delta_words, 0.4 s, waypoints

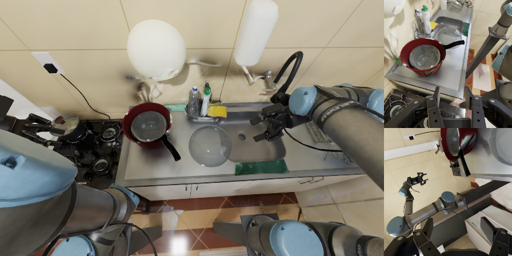R 222 453 262, -90 35 -26, 41 89 -21, 88. L -457 491 250, 66 74 13, 31 -11 -95, 50. Camera 852, 2 85 52, 100 -3 0

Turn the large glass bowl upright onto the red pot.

R left 1 near 1 L left 36 up 62 near 34 tipaway 10 ccw 11 tipright 6 close 1
